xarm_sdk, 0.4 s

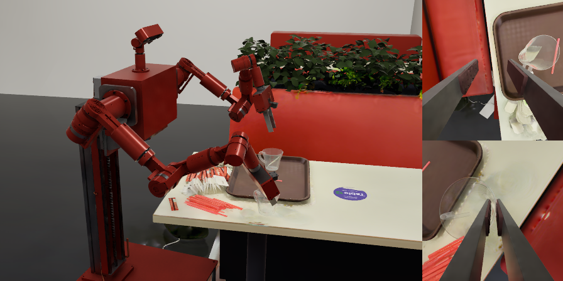R 588 -216 64, 26 46 -85, 66 -73 -19, 7. L 457 310 143, 32 0 -95, 1 -100 0, 47. Camera 902 -1677 818, -32 88 -34, 94 34 0
right.set_servo_cartesian([587.7, -215.6, 63.8, -167.4, -29.2, 36.0])
right.set_gripper_position(63)
left.set_servo_cartesian([457.3, 309.6, 143.3, 179.7, -18.4, 0.7])
left.set_gripper_position(421)

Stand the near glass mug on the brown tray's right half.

right.set_servo_cartesian([589.3, -216.0, 87.7, -167.4, -29.2, 36.0])
right.set_gripper_position(0)
left.set_servo_cartesian([457.3, 309.6, 143.2, 179.7, -18.4, 0.8])
left.set_gripper_position(410)
